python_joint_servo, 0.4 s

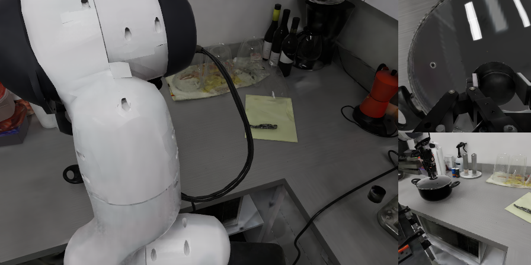R joints 8 7 17 -143 -7 150 25, 428 200 150, 0 0 -100, -10 100 0, 47. Camera -176 -84 874, 69 2 -73, 3 -100 0
arm.servo_j([0.132, 0.127, 0.289, -2.501, -0.117, 2.622, 0.428])
arm.gripper.move(0.047)

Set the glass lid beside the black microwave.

arm.servo_j([0.129, 0.082, 0.300, -2.501, -0.088, 2.581, 0.410])
arm.gripper.move(0.007)
